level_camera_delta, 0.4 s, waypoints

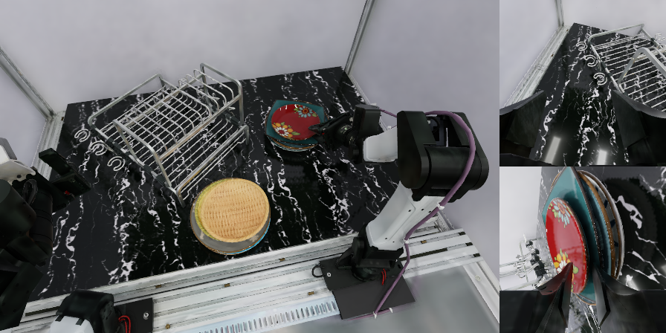R 207 646 583, -30 49 82, 46 83 -33, 23. L -386 435 277, -45 15 88, 88 -10 47, 87. Camera 716, 0 82 57, 100 0 0

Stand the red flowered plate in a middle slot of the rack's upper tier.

R502501502500501499499 L500500500
